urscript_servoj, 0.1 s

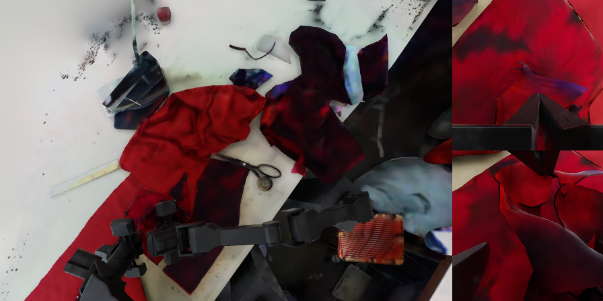R joints 50 150 128 -29 4 -5, 422 263 29, 45 45 -77, 79 -61 11, 86. L joints 19 129 106 -59 23 -32, 461 314 53, 24 -33 -91, 71 -58 40, 0. Camera 354 12 836, 10 -11 -99, -74 -67 0
servoj([0.8799, 2.6106, 2.2394, -0.5134, 0.0618, -0.0910]) # right
rq_move(1) # right
servoj([0.3284, 2.2540, 1.8449, -1.0332, 0.3998, -0.5661]) # left
rq_move(255) # left

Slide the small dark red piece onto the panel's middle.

servoj([0.3287, 2.2584, 1.8331, -1.0172, 0.4002, -0.5673]) # left
